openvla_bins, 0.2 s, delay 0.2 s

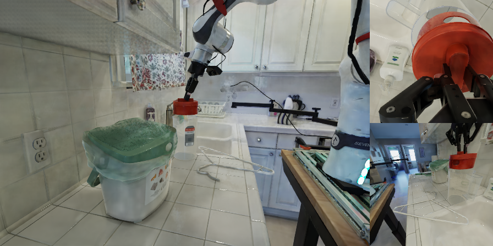R 9 -121 855, -34 93 15, 16 22 -96, 24. Camera 370, 1 -97 -22

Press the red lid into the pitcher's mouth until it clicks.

126 131 130 128 128 128 0
